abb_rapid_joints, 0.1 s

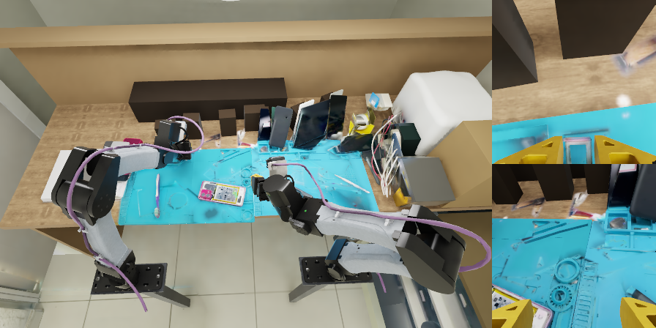R joints 52 67 25 11 31 28, 264 -109 136, 86 26 -45, 21 -97 -16, 48. L joints -19 107 58 1 -7 -11, 444 179 56, 67 -10 -74, -11 -99 4, 14. Camera -143 -33 850, 54 -2 -84, -4 -100 0
T_ROB_R: MoveAbsJ [52.4,66.9,24.6,10.6,31.4,28.1], vmax, fine, tool0;
T_ROB_R: g_MoveTo 47.6;
T_ROB_L: MoveAbsJ [-18.7,107.0,58.4,0.5,-7.0,-10.9], vmax, fine, tool0;
T_ROB_L: g_MoveTo 13.9;

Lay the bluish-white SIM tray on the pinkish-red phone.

T_ROB_R: g_MoveTo 48.5;
T_ROB_L: MoveAbsJ [-20.9,100.1,58.0,2.5,-9.8,-11.4], vmax, fine, tool0;
T_ROB_L: g_MoveTo 9.7;
